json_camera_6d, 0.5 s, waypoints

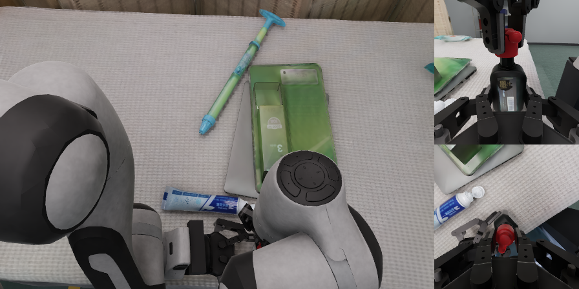R 93 178 711, -1 44 90, 80 55 -25, 27. L 83 218 784, 96 5 27, 8 89 -44, 45. Camera 840, 0 -44 -90
{"right": {"position": [0.093, 0.178, 0.711], "rotation": [0.602, -0.713, 0.358, 0.798, 0.546, -0.255], "gripper": 0.027}, "left": {"position": [0.083, 0.218, 0.784], "rotation": [0.265, -0.445, -0.855, 0.077, 0.894, -0.441], "gripper": 0.045}}

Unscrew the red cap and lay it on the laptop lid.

{"right": {"position": [0.095, 0.173, 0.704], "rotation": [0.197, -0.880, 0.432, 0.980, 0.175, -0.089], "gripper": 0.000}, "left": {"position": [0.086, 0.218, 0.791], "rotation": [0.261, -0.440, -0.859, 0.082, 0.897, -0.434], "gripper": 0.005}}
